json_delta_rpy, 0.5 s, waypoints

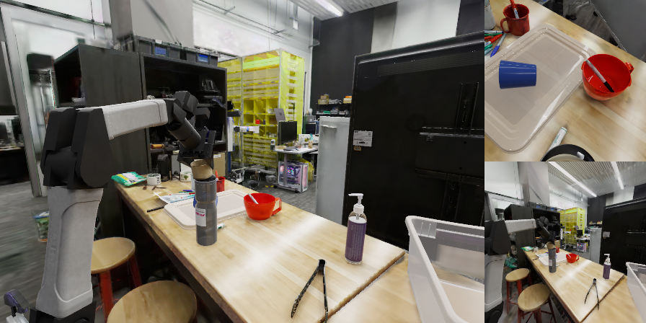R 478 98 268, 79 16 -59, 27 -96 9, 61. Camera -112 -424 446, 83 52 -20, 53 -85 0

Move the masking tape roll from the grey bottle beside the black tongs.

{"arm": {"position": {"x": -3.1, "y": -4.6, "z": 45.8}, "rotation": {"roll": -0.1, "pitch": 1.4, "yaw": 0.0}, "grip": 0.72}}
